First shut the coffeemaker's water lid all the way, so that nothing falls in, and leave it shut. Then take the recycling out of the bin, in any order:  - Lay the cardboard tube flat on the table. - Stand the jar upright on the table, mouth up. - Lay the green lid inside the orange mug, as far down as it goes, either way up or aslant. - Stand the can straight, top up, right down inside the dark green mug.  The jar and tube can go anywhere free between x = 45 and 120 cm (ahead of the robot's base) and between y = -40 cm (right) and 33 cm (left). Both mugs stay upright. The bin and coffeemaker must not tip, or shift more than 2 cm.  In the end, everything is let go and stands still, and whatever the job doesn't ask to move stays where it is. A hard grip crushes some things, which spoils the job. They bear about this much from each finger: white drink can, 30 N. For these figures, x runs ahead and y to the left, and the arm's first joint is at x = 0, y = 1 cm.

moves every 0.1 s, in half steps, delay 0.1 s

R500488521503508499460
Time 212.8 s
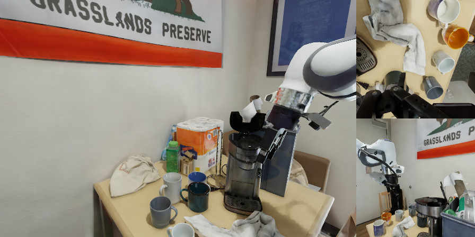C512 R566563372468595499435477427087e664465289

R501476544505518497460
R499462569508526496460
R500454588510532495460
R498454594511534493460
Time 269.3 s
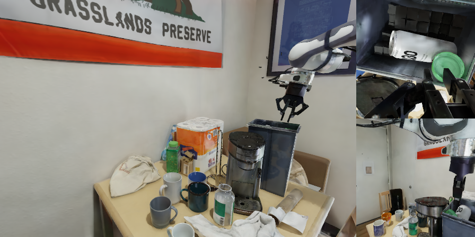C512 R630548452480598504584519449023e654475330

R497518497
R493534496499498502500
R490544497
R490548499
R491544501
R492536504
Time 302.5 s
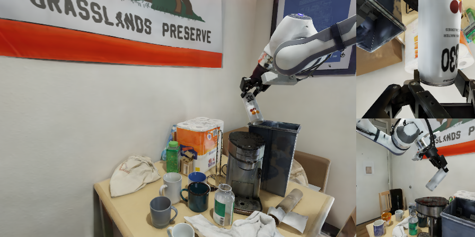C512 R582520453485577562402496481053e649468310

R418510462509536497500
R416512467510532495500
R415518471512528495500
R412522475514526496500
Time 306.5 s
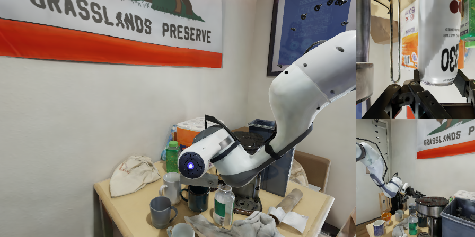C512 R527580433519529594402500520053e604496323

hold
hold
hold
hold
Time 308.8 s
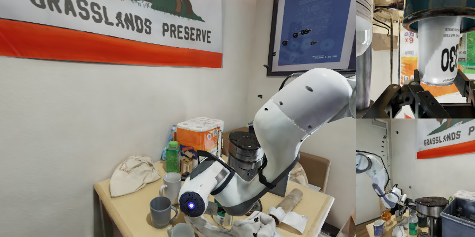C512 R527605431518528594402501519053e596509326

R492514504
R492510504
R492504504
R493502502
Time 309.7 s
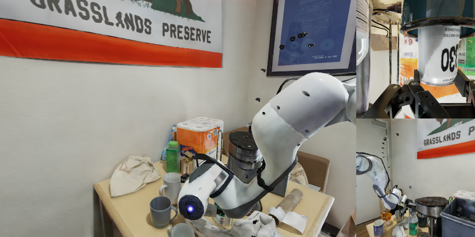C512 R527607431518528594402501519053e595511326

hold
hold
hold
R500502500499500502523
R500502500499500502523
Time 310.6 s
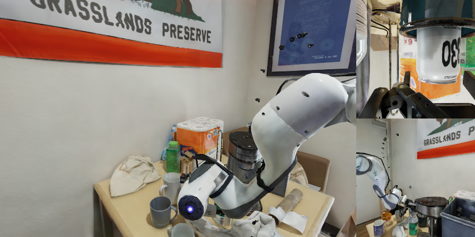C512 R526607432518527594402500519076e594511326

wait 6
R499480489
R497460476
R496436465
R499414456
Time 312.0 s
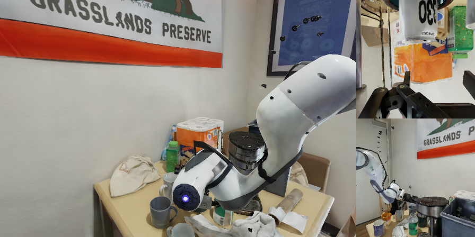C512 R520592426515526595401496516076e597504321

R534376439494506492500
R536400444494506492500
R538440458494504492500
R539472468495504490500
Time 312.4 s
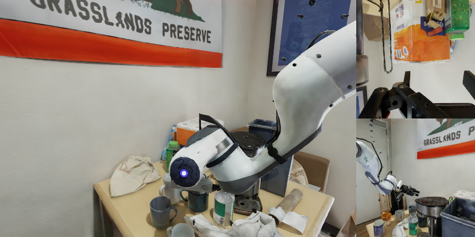C512 R519573421514527595401496516076e602494316

R538492478497506491500
R533498481497506491500
R531496482496506492500
R528494484496506492500
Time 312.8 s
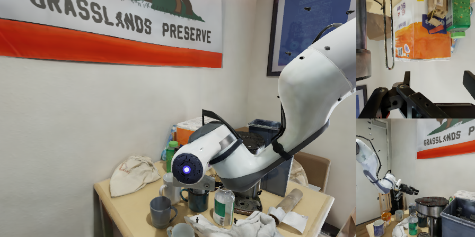C512 R520572419515527595401497516076e604491315

R524492484495504494500
R516492488
R511494493
R506498500
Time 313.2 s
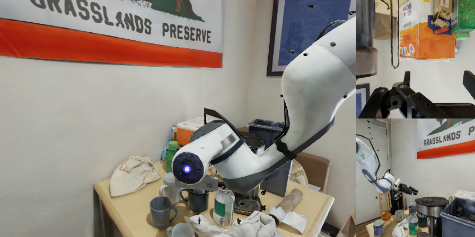C512 R523571417517528595402500518076e605490315

R503502503
R501504504
R497504503
R495504503
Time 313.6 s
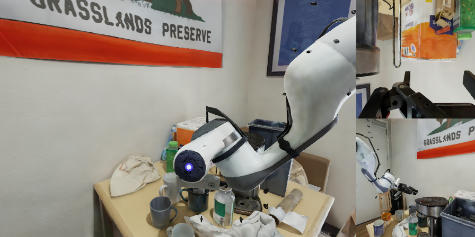C512 R524570417518528594402500519076e606489314

R493502502
R493502502
R495502503
R495502503
R495502503
R495502503
R495502503
R495502503
R495502503
R495502503
R495502503
R495502503
R495502503
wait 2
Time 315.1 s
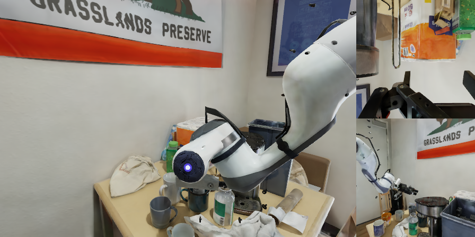C512 R524571417518528594402500518076e606490315

done
